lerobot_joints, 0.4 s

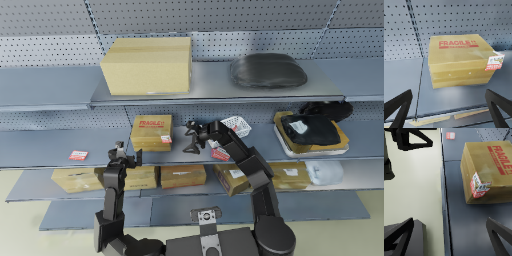R joints -66 17 37 -91 -79 20 80, 590 19 184, 17 80 -57, 98 -21 0, 99. L joints 35 -34 1 120 43 8 -77, 592 283 174, 92 -24 -32, -25 -97 0, 99. Torso joints 40. Base. Camera -4 64 925, 68 -8 -73, -14 -99 -2
{"right_j1.pos": -66.5, "right_j2.pos": 17.4, "right_j3.pos": 37.1, "right_j4.pos": -90.6, "right_j5.pos": -78.8, "right_j6.pos": 20.4, "right_j7.pos": 79.8, "right_grip.pos": 99, "left_j1.pos": 35.1, "left_j2.pos": -33.7, "left_j3.pos": 0.8, "left_j4.pos": 120.1, "left_j5.pos": 43.1, "left_j6.pos": 8.5, "left_j7.pos": -77.1, "left_grip.pos": 99, "t1.pos": 40.0, "forward.pos": 0.0, "left.pos": 0.0, "turn_left.pos": 0.0}

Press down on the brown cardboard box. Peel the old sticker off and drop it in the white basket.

{"right_j1.pos": -68.3, "right_j2.pos": 16.1, "right_j3.pos": 38.6, "right_j4.pos": -87.3, "right_j5.pos": -78.1, "right_j6.pos": 21.1, "right_j7.pos": 80.6, "right_grip.pos": 55, "left_j1.pos": 36.8, "left_j2.pos": -33.7, "left_j3.pos": -0.4, "left_j4.pos": 118.4, "left_j5.pos": 44.0, "left_j6.pos": 7.1, "left_j7.pos": -76.7, "left_grip.pos": 56, "t1.pos": 40.0, "forward.pos": 0.0, "left.pos": 0.0, "turn_left.pos": 0.0}
